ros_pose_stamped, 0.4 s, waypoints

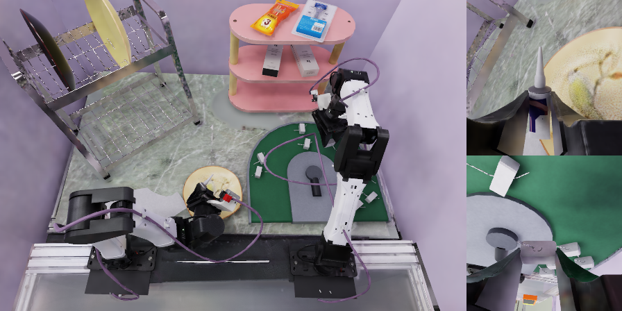R 392 -350 104, -6 5 -100, 36 -93 -7, 38. L 206 73 87, 98 -11 -16, -19 -73 -65, 26. Camera -175 -9 962, 50 -1 -87, 2 -100 3
right_pose: {position: {x: 0.3915, y: -0.3505, z: 0.1045}, orientation: {x: -0.982, y: -0.184, z: 0.024, w: 0.032}}
right_gripper: {position: 0.0382}
left_pose: {position: {x: 0.2058, y: 0.0726, z: 0.0871}, orientation: {x: -0.697, y: 0.309, z: -0.617, w: 0.194}}
left_gripper: {position: 0.0257}

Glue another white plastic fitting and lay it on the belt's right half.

right_pose: {position: {x: 0.3619, y: -0.4702, z: 0.0925}, orientation: {x: -0.950, y: -0.312, z: 0.016, w: -0.002}}
right_gripper: {position: 0.0000}
left_pose: {position: {x: 0.2061, y: 0.0722, z: 0.0870}, orientation: {x: -0.699, y: 0.306, z: -0.617, w: 0.195}}
left_gripper: {position: 0.0000}
